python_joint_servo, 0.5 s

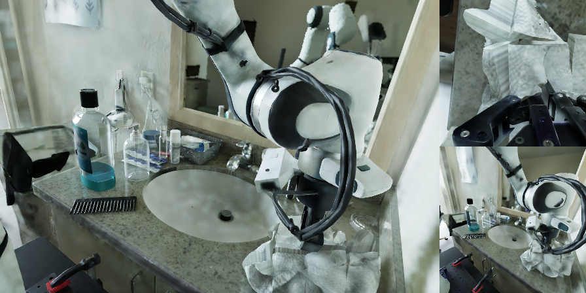R joints -19 2 -22 -137 -2 140 35, 369 -334 79, -1 -3 -100, 97 24 -2, 10. Camera -37 -360 427, 80 45 -39, 52 -85 10
arm.servo_j([-0.336, 0.037, -0.390, -2.396, -0.042, 2.447, 0.615])
arm.gripper.move(0.010)

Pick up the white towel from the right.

arm.servo_j([-0.337, 0.037, -0.388, -2.410, 0.005, 2.450, 0.589])
arm.gripper.move(0.000)
